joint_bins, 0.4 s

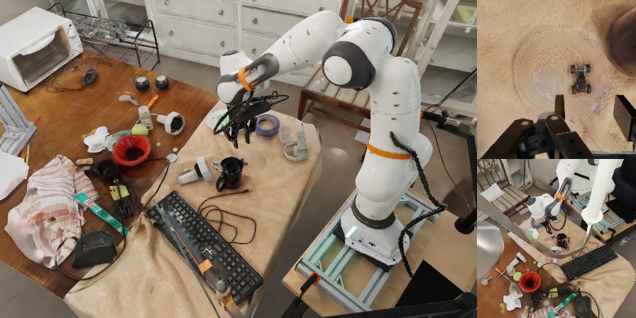R joints -5 21 7 -120 8 124 11, 504 44 91, -28 16 -95, 28 96 8, 48. Camera -86 720 1139, 41 -46 -79, -75 -67 0

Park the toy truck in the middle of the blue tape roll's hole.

133 133 128 112 124 157 128 116
